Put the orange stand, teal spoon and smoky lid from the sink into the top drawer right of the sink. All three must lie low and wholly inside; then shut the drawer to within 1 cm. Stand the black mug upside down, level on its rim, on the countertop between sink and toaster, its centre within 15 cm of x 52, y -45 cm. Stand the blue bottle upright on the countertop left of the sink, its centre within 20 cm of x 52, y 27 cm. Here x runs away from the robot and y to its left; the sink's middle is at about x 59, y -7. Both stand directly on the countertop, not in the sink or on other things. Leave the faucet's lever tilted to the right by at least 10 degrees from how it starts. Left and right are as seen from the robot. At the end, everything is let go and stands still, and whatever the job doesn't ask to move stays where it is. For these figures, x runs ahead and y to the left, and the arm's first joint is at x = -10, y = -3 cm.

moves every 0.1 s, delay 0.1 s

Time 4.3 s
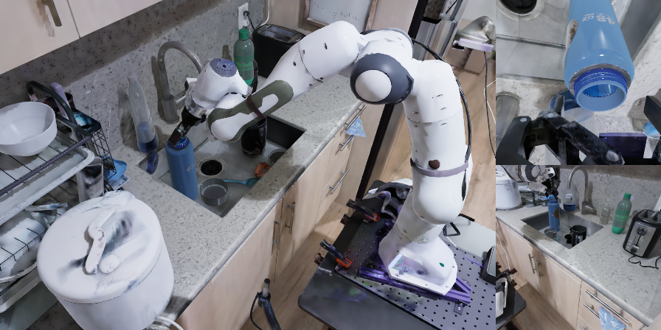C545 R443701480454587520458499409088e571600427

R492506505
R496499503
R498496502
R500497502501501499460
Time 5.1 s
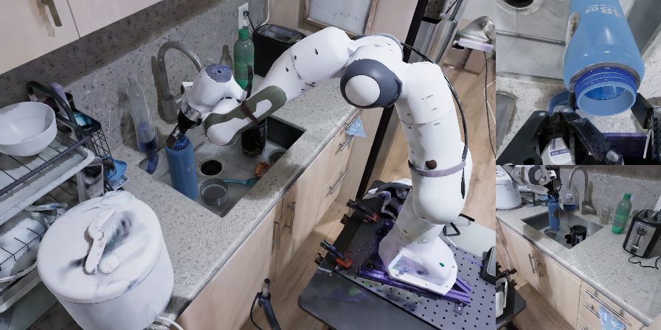C545 R439704482454586521459500409065e568604428

R502501499499501499460
R502501499499501499460
R502501499499501499460
R502501499
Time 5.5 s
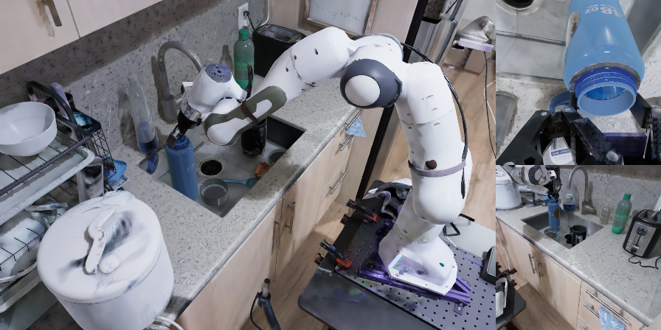C545 R439704482454586521458500409062e568604428

R502501499
R502501499
R502501499
R502501499
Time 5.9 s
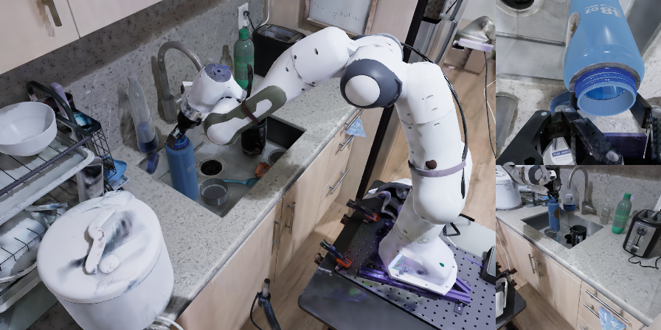C545 R440704482454586521457500410062e568604428

R502501499
R502501499
R501489499
R501476499
R502451498
R502426498
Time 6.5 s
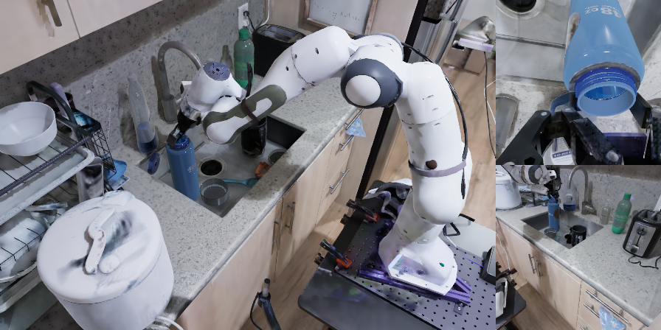C545 R440703482456587521457500410062e569603428

R511408491
R521400485500499503490
R532402478500499503490
R539407475
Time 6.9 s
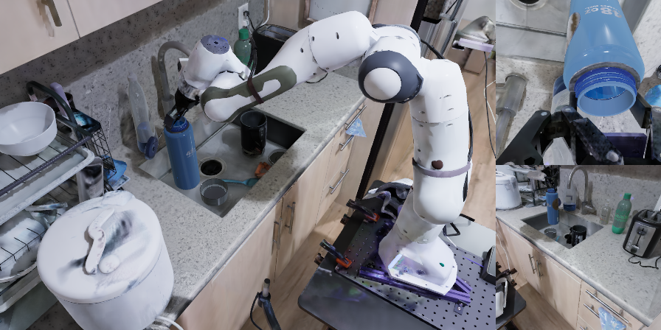C545 R442681480457587522456501410062e576596423

R537424458500497502490
R531438444500495502490
R517463426500493502490
R505483415500492502490
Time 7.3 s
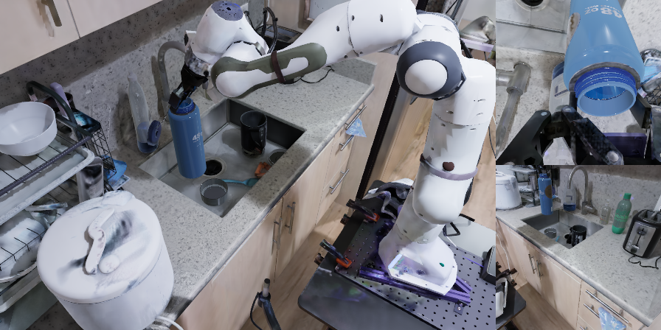C545 R450659469456587521458501409062e589587415

R497496409500492502490
R493501410501492502490
R491501415502493503490
R490500419502493504490
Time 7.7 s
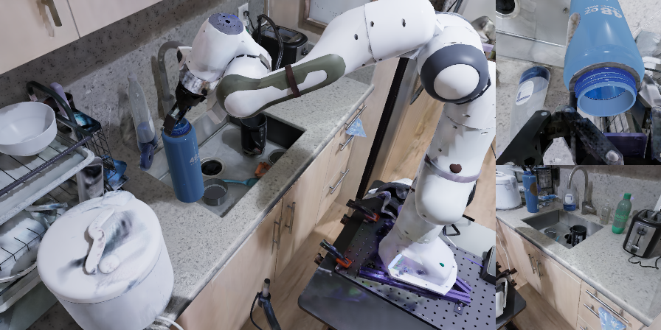C545 R450658444456588516464499407062e594585409

R493506444502495504490
R495514466501496505490
R496514489501498505490
R495513500501499506490
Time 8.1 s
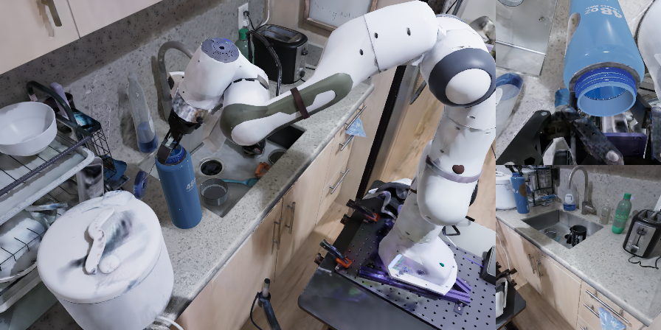C545 R449663422457589514470500405062e594584406

R493505503501499506490
R492500502501499506490
R493500502501498505526
R493500502501498505526
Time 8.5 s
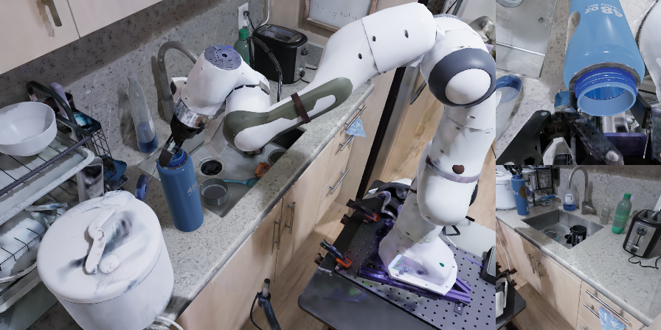C545 R449665422456588515469500405062e594584406

R493500502501498505526
R493500502501498505519
R494499501501499504510
R495498501500499503500
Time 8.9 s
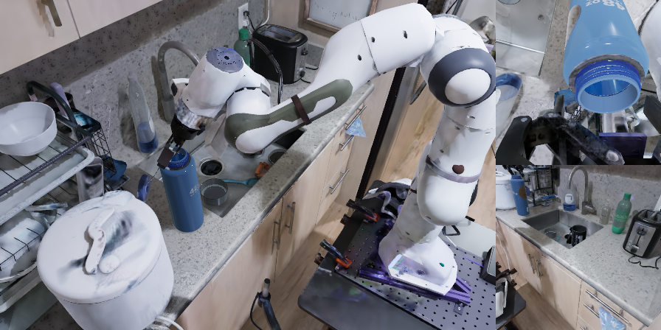C545 R448666422454587515470500405088e594584406

R496497500
R497498499
R498499499
R499500498
